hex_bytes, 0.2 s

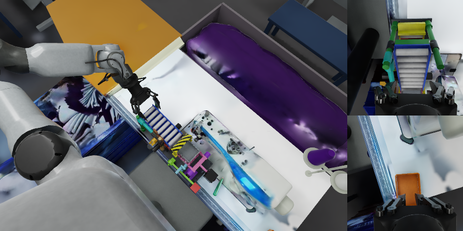R 418 1012 -181, 0 100 8, 87 -4 49, 23. L -86 893 335, 43 80 -42, 71 0 71, 75. Camera 1086, 0 94 34, 100 0 0

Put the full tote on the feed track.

7B690E8CE86D757784BCF800800800800800800292
